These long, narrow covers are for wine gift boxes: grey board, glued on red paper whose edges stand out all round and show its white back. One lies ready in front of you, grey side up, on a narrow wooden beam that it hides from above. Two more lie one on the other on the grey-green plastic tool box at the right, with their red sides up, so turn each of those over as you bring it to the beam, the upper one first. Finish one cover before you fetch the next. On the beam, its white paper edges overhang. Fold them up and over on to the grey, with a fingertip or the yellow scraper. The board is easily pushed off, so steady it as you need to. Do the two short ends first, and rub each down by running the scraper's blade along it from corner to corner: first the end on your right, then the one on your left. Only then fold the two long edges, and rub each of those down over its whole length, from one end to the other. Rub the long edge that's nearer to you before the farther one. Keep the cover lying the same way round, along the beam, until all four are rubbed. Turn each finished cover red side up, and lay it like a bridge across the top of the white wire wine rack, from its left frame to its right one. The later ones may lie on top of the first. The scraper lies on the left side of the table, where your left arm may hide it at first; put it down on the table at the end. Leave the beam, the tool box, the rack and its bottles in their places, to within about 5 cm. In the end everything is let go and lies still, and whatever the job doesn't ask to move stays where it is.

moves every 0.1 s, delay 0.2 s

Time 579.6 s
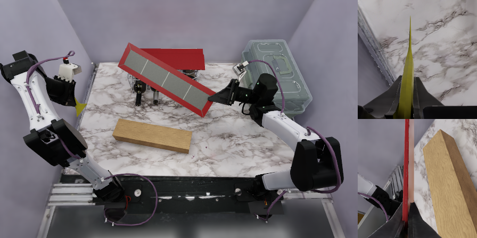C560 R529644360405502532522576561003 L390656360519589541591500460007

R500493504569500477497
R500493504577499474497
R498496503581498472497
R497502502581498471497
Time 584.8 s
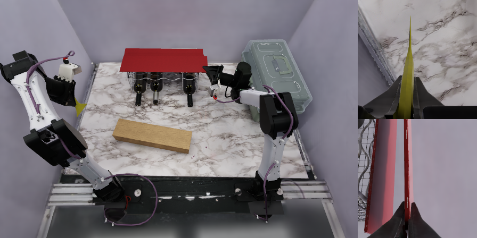C560 R528661413405500532500400499003 L390656361518589541591500460007

R495525508500502498497 L502511524510511512494
R495526507500502498497 L504509533515515517494
R497523504501503497497 L502505539518517521494
R498516502502502497497 L498503542520517523494
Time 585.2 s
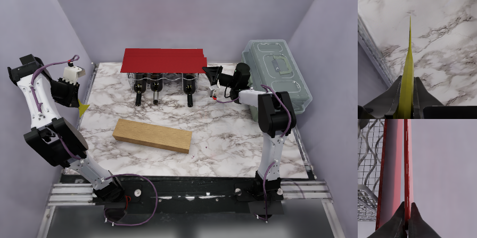C560 R527666415405502533499400502003 L392663364519588543589503454007

R499517502501502497497 L495503545521517524494
R499517502500502497497 L494504546521517524494
R499517501498502497497 L494504547521517525494
R499515501498502498497 L494501547522517525494
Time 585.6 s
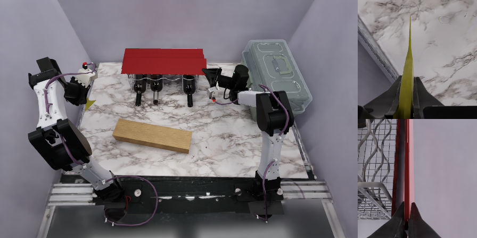C560 R527668415406501533498400498003 L394670374514584553578523442007

R499515501497502498497 L495499548523517525494
R499515501497502498497 L495496548523516525494
R499515501497502498497 L495495549524516525494
R499515501497502498497 L496496550523516525494
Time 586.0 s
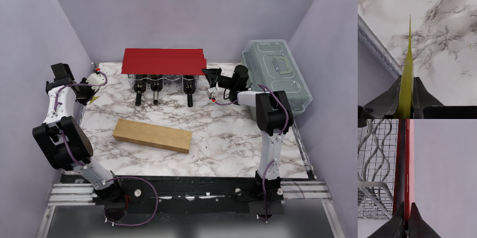C560 R527668415406501533498400497003 L395677384511577563563543435007

R499514501496502498497 L497500550522516524494
R499514501496502499497 L495511549519514522494
R499513500495502499497 L494521546516512519494
R499512500495502499497 L494517535512509515494
